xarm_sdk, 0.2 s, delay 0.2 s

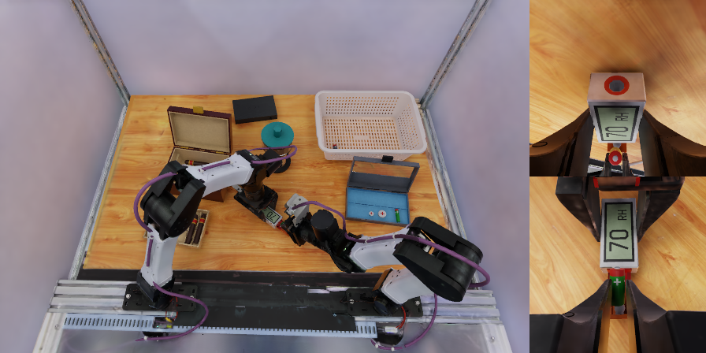R 211 -38 50, 57 71 -41, 78 -62 1, 13. L 260 20 21, -1 -6 -100, 78 -62 3, 40. Camera -167 0 976, 50 3 -86, 2 -100 -2
right.set_servo_cartesian([210.9, -38.3, 50.5, 179.2, -65.9, 52.2])
right.set_gripper_position(131)
left.set_servo_cartesian([259.9, 19.5, 21.3, 178.1, 3.0, 51.5])
left.set_gripper_position(400)

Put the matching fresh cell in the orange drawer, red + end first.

right.set_servo_cartesian([212.5, -39.3, 42.4, 179.3, -65.6, 52.2])
right.set_gripper_position(0)
left.set_servo_cartesian([253.1, 32.6, 6.5, 182.2, 1.1, 51.6])
left.set_gripper_position(0)
